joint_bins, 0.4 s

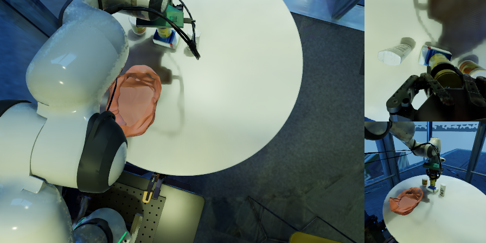R joints 0 44 2 -81 -2 124 -12, 729 12 121, 1 -1 -100, -25 97 -1, 50. Camera 315 -186 921, 14 4 -99, 30 -95 0

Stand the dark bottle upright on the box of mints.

128 128 129 128 127 128 128 93
